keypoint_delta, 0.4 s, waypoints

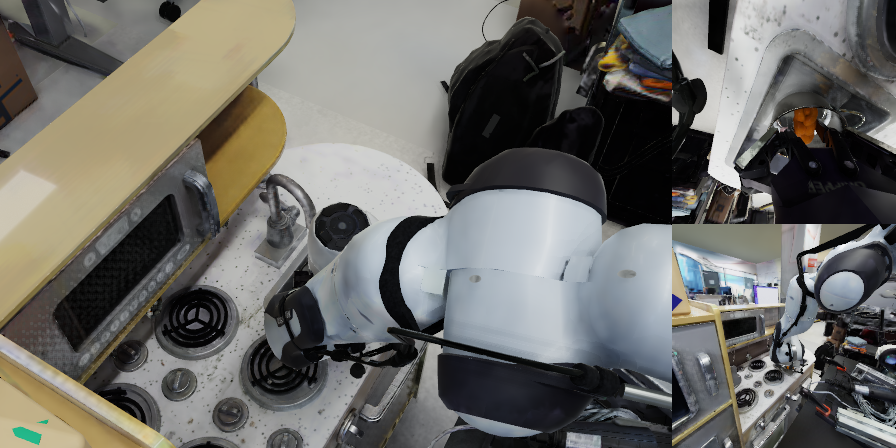R -1 999 657, -2 95 32, -100 -3 2, 39. Camera 983, 0 78 63, 100 0 0

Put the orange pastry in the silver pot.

R493512509514498502489498504
